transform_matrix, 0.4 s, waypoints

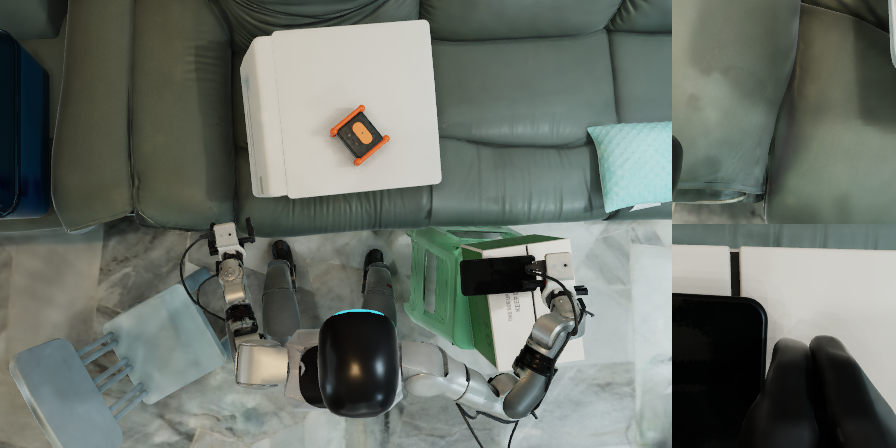R 154 -431 822, 48 -10 -87, 14 -97 19, 0. L 213 280 630, 71 18 -68, 19 -98 -7, 78. Camera 274 24 1900, -4 0 -100, 4 -100 0
right matrix: 0.867 0.137 0.478 0.154 0.211 -0.972 -0.105 -0.431 0.451 0.192 -0.872 0.822; gripper: 0.000
left matrix: 0.684 0.189 0.705 0.213 0.081 -0.980 0.184 0.280 0.725 -0.068 -0.685 0.630; gripper: 0.078

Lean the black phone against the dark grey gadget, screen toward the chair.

right matrix: 0.808 0.177 0.562 0.122 0.453 -0.797 -0.399 -0.401 0.377 0.577 -0.724 0.836; gripper: 0.001
left matrix: 0.683 0.189 0.705 0.213 0.081 -0.980 0.184 0.280 0.725 -0.068 -0.685 0.630
